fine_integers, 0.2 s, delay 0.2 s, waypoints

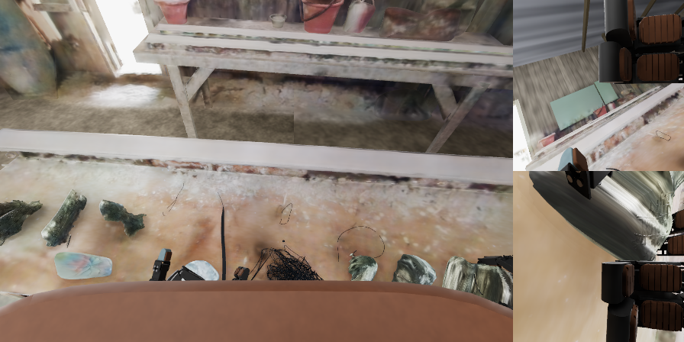R 227 -590 36, 23 14 -96, -96 20 -20, 51, tips -67 -68 111, -86 -137 118, -57 -136 114, -14 -81 61, 5 -92 53. L 244 130 177, 96 2 28, 1 -100 2, 143, tips -81 48 120, -117 208 89, -91 219 86, -12 82 60, 8 92 52. Base. Head 0 50. Camera 59 -1 679, 64 0 -77, 0 -100 0
22739,-59023,3563,-18362,22097,-537,5109,-6682,-6767,11052,-8619,-13687,11842,-5732,-13590,11397,-1416,-8136,6093,550,-9185,5270,24359,13023,17662,18863,416,25049,14293,-8148,4833,12046,-11668,20802,8919,-9051,21899,8585,-1207,8206,6027,823,9156,5232,0,0,0,1,8727

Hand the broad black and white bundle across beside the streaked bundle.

22742,-59047,3514,-18433,21988,-611,9556,-7441,-6026,11691,-9749,-15833,11760,-7433,-17170,11417,-1418,-8167,6165,550,-9189,5277,24404,12984,17578,18781,274,25124,14512,-8226,4885,12042,-11626,20731,8991,-9013,21828,8658,-1203,8147,5885,822,9136,5172,0,1,4,-1,8684
